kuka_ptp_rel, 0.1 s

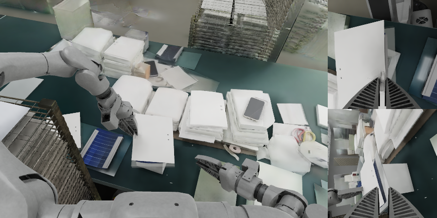R joints -153 -44 37 -135 132 -33 -5, 340 -169 195, 66 65 -38, -26 -27 -93, 19. L joints -38 44 138 -96 9 -47 -29, 466 95 203, -1 -37 -93, 4 93 -37, 11. Camera -109 -4 982, 67 -3 -74, -1 -100 3

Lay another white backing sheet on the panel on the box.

R: GRIP(19.9)
L: PTP_REL {A1 0.84, A2 -0.08, A3 -0.08, A4 0.12, A5 0.81, A6 0.31, A7 0.56}
L: GRIP(4.8)
